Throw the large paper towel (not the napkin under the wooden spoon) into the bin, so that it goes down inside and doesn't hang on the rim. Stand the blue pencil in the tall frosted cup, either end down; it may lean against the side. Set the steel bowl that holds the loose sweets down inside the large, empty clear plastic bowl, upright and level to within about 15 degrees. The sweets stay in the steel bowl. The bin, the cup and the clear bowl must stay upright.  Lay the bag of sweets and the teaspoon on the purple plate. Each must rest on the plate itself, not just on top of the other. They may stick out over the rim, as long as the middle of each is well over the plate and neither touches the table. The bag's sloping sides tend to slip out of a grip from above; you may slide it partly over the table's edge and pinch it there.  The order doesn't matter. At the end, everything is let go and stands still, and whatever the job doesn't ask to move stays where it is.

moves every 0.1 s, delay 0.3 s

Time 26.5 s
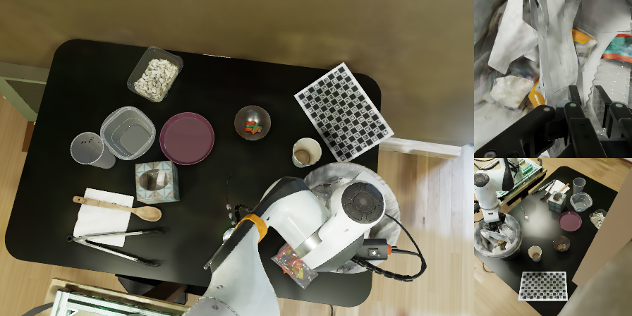C577 R561729267513599500401513501024e463618202

R492455497501502500494
R485456493501504500494
R473472486502506500495
R463487480502508501500
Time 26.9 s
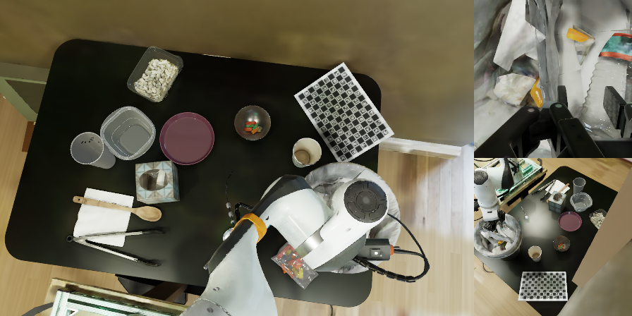C577 R561724267513599500401513502039e461616202

R456499476502510501500
R452503474502512501500
R451503474503513500500
R453502475504513499500
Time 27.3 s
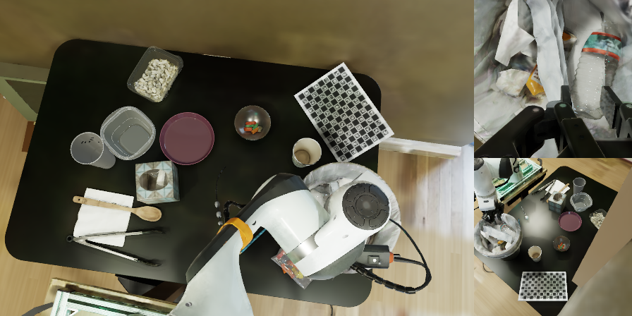C577 R554714264512599501401512506033e453612198

R455505476504514498500
R456508476504515497500
R458511476504515497500
R460518478505515497500
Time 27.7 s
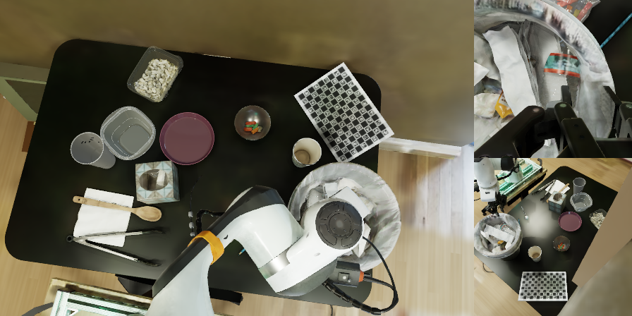C577 R540715258508600501402508516033e442608194

R462523479505516497500
R465526481505516497500
R469531483505515496500
R472535486505515496500
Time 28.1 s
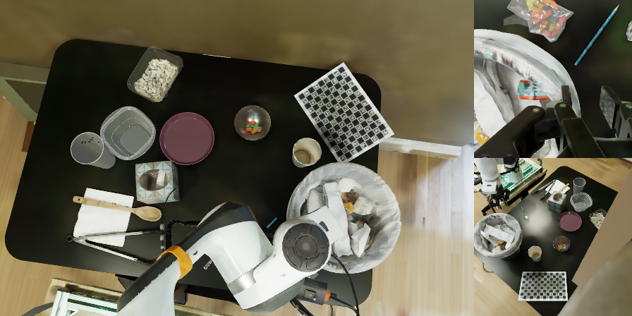C577 R528718251507600503404506529033e431606190

R475537487505515496500
R479540490505515497500
R482541492505514497500
R485542494504513497500
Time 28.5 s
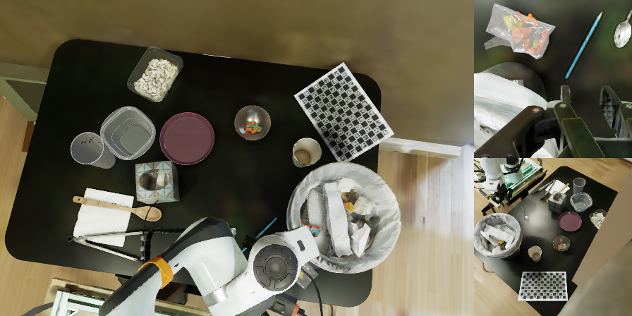C577 R518728246507600505409504541033e425605188

R487545496504513497500
R488547498504513497500
R489548498505513498500
R489549498505513498500
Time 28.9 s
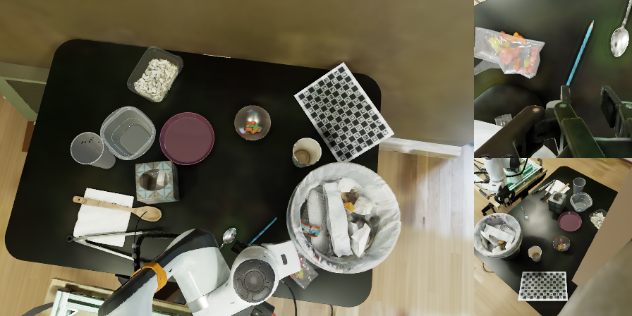C577 R512740242509599507415504552033e426606189

R490548498505513498500
R491545499504512498500
R494535500504509498500
R496530501503508498500
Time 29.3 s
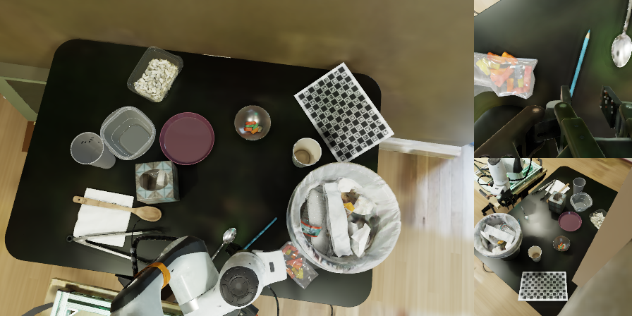C577 R507753240510599509421503561033e433606192

R497525502503507498500
R498522501503506498500
R497520501503505498500
R497517503503505498500
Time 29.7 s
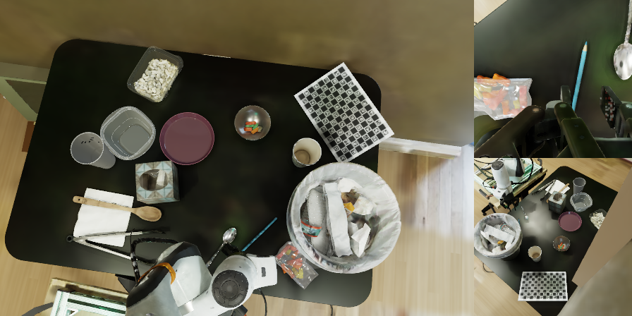C577 R504764239511599510426501568033e444609195

R497514503502504498500
R497513504502504498500
R498512503502503498500
R498511503502503498500
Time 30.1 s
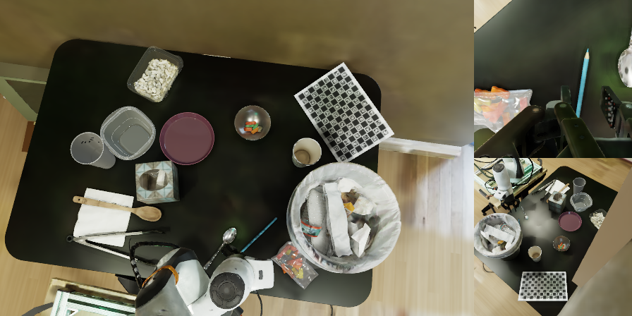C577 R503769238512599511430501571033e450611198

R499510502502503498500
R500507502502503498500
R500504502502503498500
R501502502502502498500
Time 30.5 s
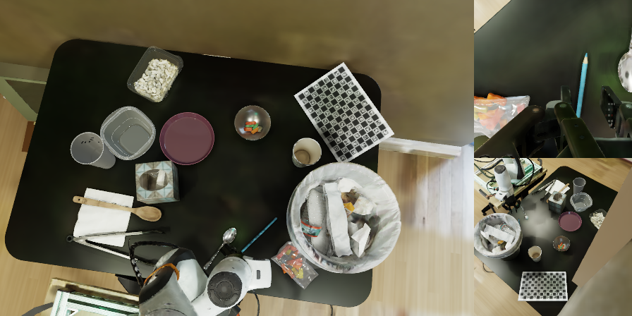C577 R502772238512599511431500572033e452612200

R501501503502502498500
R501501503502502498500
R500502502
R499502501
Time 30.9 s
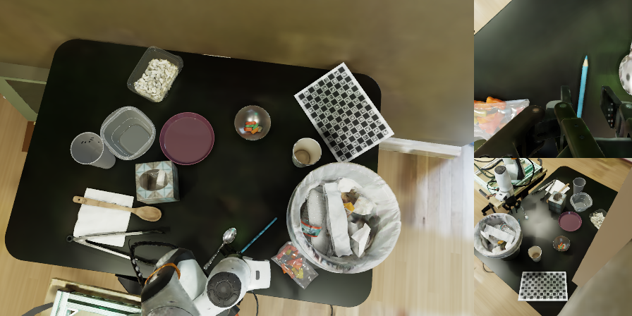C577 R502773238513599511432500573033e454613201

hold
hold
hold
hold
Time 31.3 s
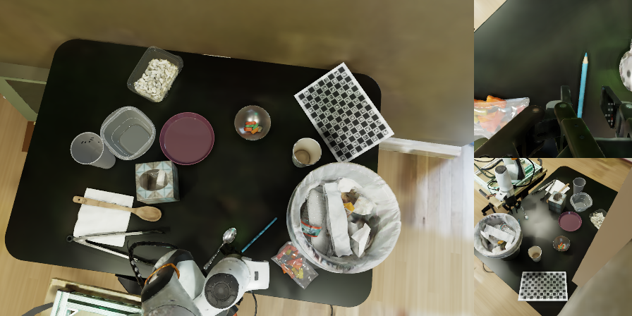C577 R502773238514598513433500574033e455613202

hold
R500513505501500499500
R500527510502499498500
R498537512502499497500
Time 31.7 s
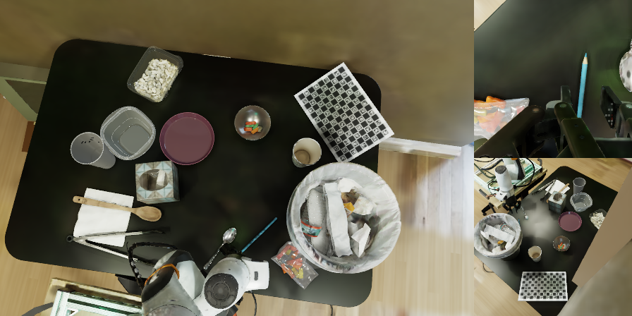C577 R502774238514598513433500574033e455614202

R500543511502500498500
R504541510
R508536508501501499500
R509527506
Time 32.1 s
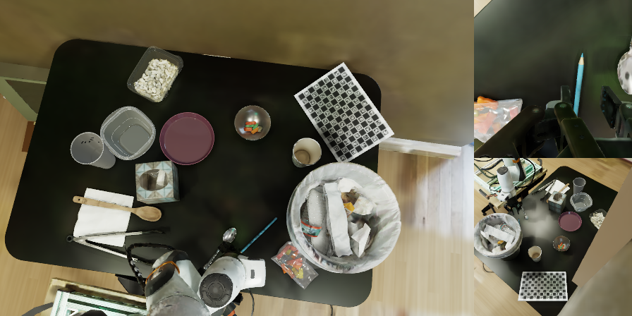C577 R501778241517597516432500573033e460617206

R509522505
R509518505500501498500
R509515504
R508514504
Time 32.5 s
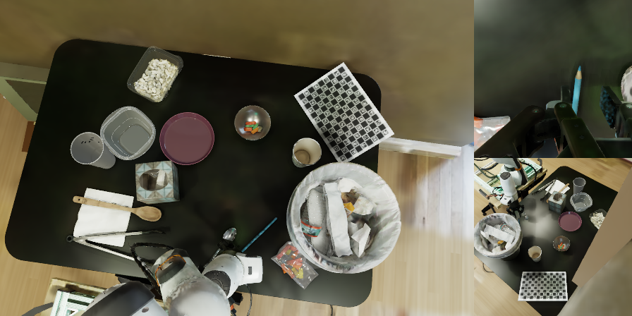C577 R501787242517597517432499573033e469626214

R507512503
R507511502
R507511502
R506509501
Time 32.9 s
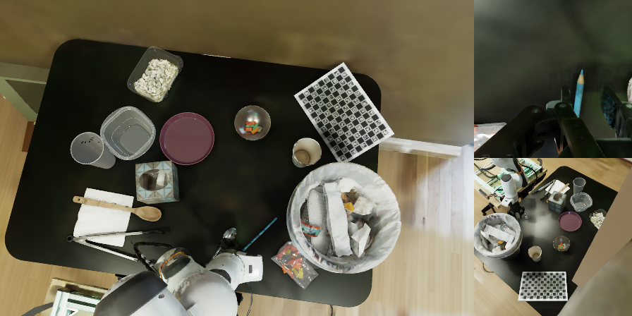C577 R502791243518597518432500573033e473630216

R506507501
R506506501
R506505501
R505504501
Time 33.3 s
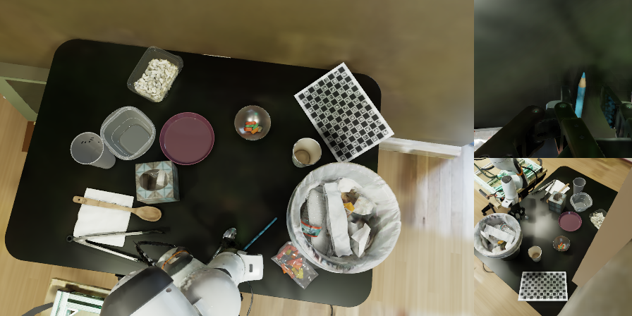C577 R502793244518597518432500573033e474632218

R505504501
R505504501500501499467
R505504500500501499467
R504503500500500500470
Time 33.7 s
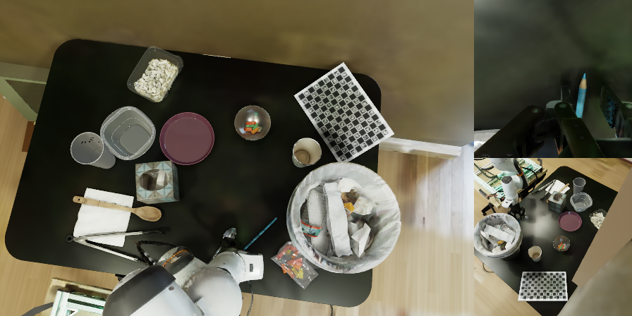C577 R502794244518597518432500573033e475633218

R502503501500500500481
R501502501500499500491
R500502500499499500493
R499502500499499500493
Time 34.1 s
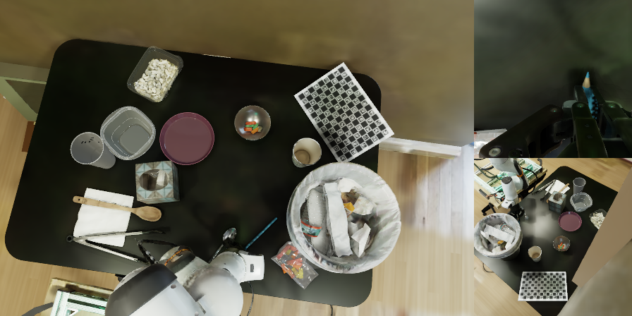C577 R504794244519596518433500574008e475634218

R499502500500499501493
R499502500
R499502500
R499502500
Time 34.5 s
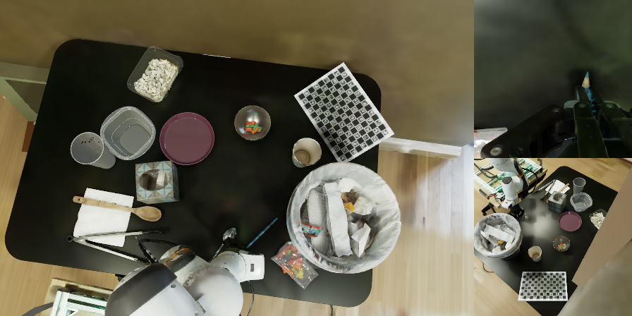C577 R504794244520596517433500574006e475634219

R499502500
R499502500
R499502500
R499502500
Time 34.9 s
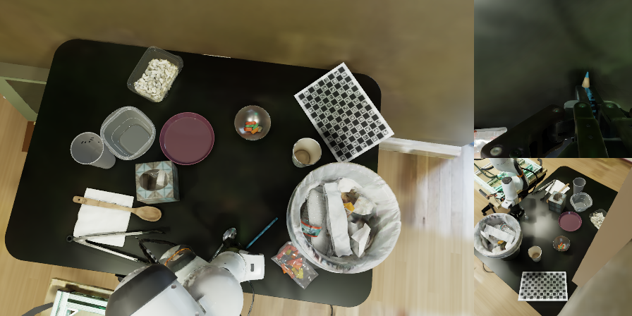C577 R504794244520596518432500574006e475634218

R499502500
R499502500
R499502500
R499502500
R499502500
R499502500
R499502500
R499502500
R499502500
R499502500
R498483502499500502493
R498465504
R494445515494501507493
R490426525490502511493
R490432523491502509493
R485426531490503511493
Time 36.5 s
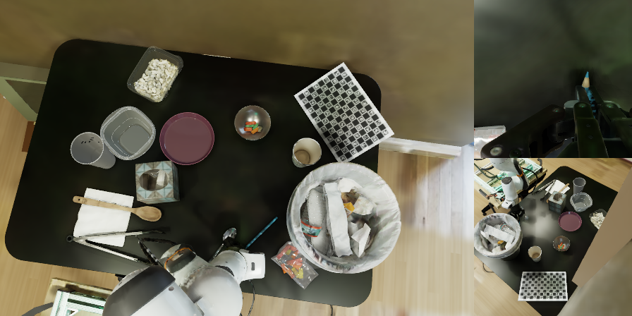C577 R504793245518597516432500573006e472631217

R478428531488505514493
R474428533486507517493
R473426537485507517493
R475434530486506515493
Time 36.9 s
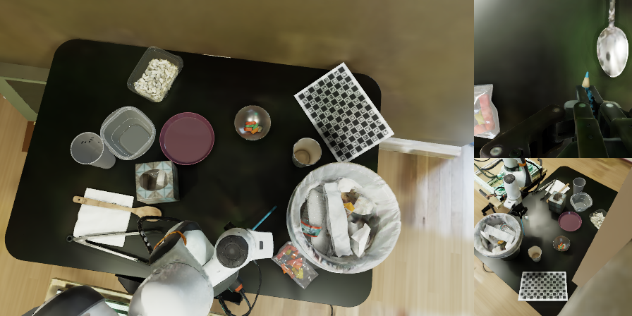C577 R502777254506600506431500573006e455618213

R477444523487506512493
R476454517488505510493
R473460515489505509493
R470462515490505508493
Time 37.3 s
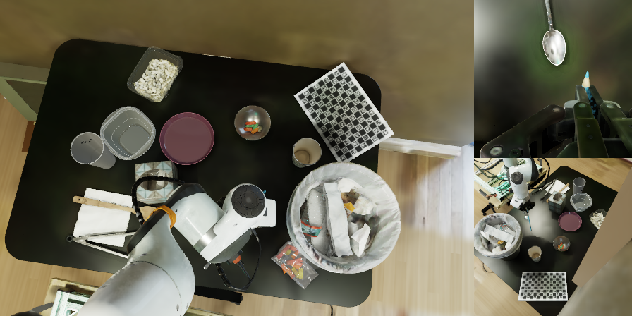C577 R494758267488599493434497575006e445612208

R467463516490506508493
R465464516491506507493
R464465515491506507493
R463467514492505506493
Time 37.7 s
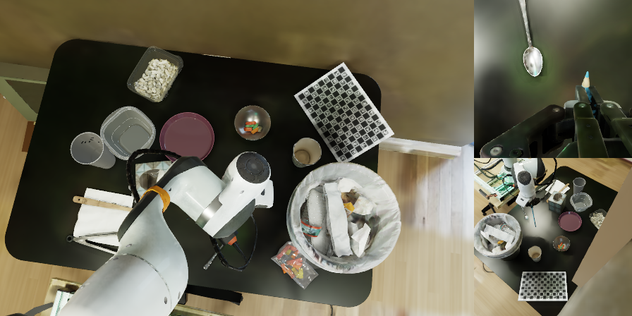C577 R486748273478596484435498576006e443611208

R463468513492505506493
R461470512492505505493
R460471511492505504493
R460472510492505504493
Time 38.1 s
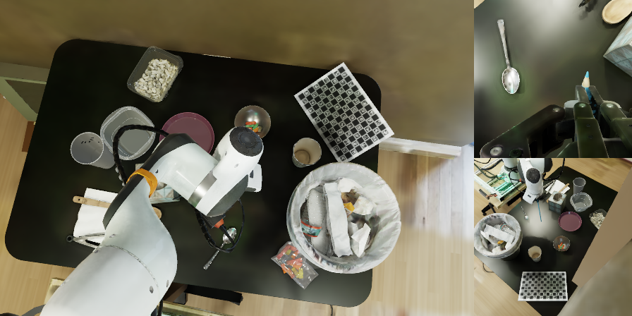C577 R475739279470593478436497577006e441611209

R460472509492505504493
R460472509492505504493
R462472509492505504493
R461473510492505503493
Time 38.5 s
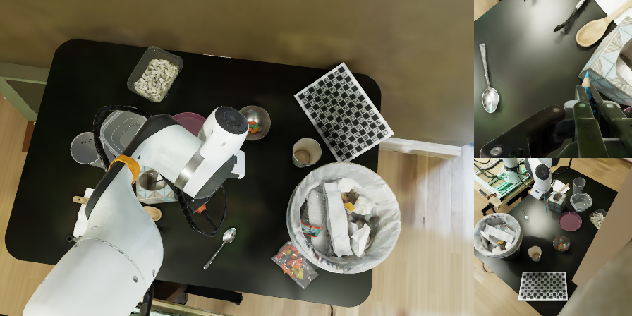C577 R463733285464590474436497577006e439611210

R460474510492505504493
R461475510492505504493
R460477510491505504493
R460478511491505504493
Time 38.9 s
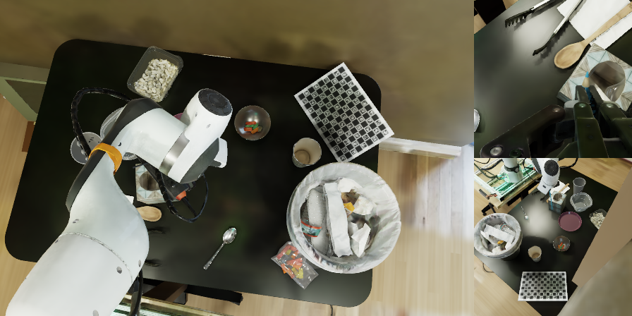C577 R451726289458586471437496578006e438612211

R461479511491505504493
R460480511491504504493
R460480511490504504493
R460481511490504504493
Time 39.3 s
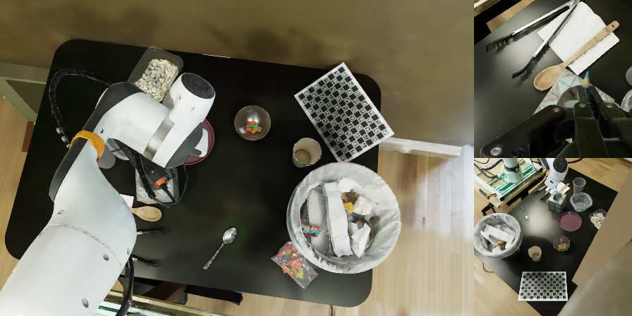C577 R437721294452582468438495579006e437612214

R460482512490504504493
R459484512490505504493
R460484511489504504493
R460486511489504504493
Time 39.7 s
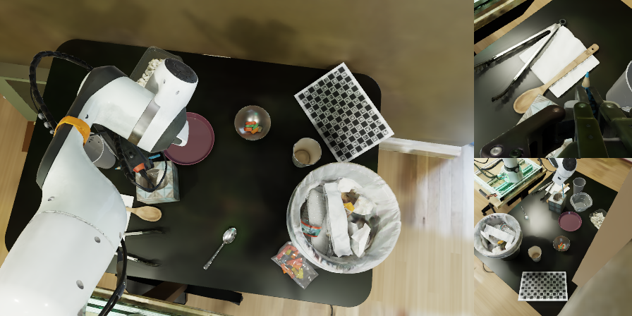C577 R424716298446576464439495579006e436614218

R459486512489504505493
R460487512489504505493
R459488512489504505493
R459489512489503504493
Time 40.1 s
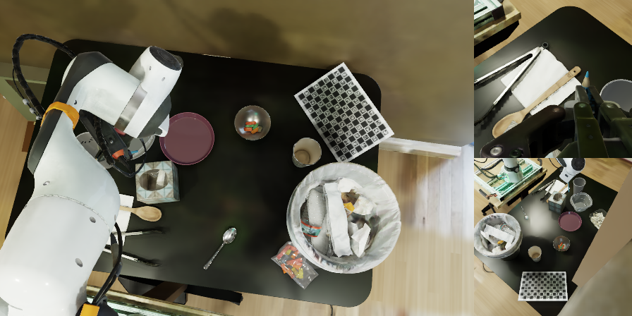C577 R411713303440570461441495580006e436617223

R460489512489503504493
R463490511489503503493
R468490509490503503493
R475491507490502502493
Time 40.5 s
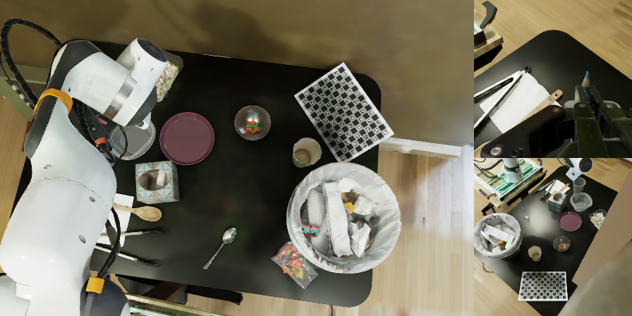C577 R397711308434562458443494582006e436620228

R481491505491502501493
R485492504492502500493
R488492502492502499493
R490493500493502498493
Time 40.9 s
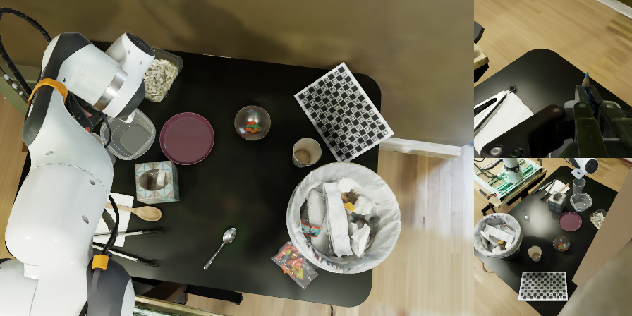C577 R386710311429555456444494582006e436624233

R494493499493501497493
R494493498493501497493
R494493498493501497493
R493493499493502497493
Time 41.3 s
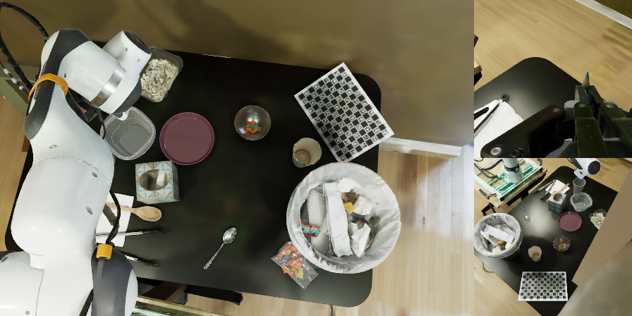C577 R382710313427552455444494583006e436626236

R493494498494502497493
R495494497494502497493
R498494497494501496493
R500495497494501496493
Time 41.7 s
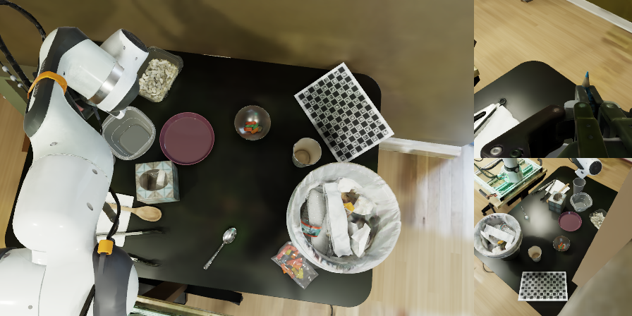C577 R380709314427550454444494583006e436627237

R501495496494501496493
R501495495494501496493
R501495495494501495493
R501496496496501496493
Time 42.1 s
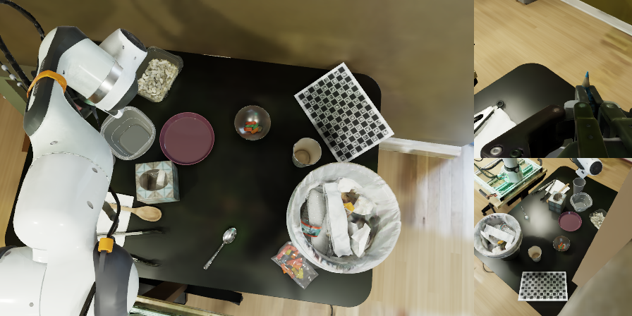C577 R379709315426549454445494583006e435627237

R501497497497501496493
R503499497499500497493
R504500497
R504501497
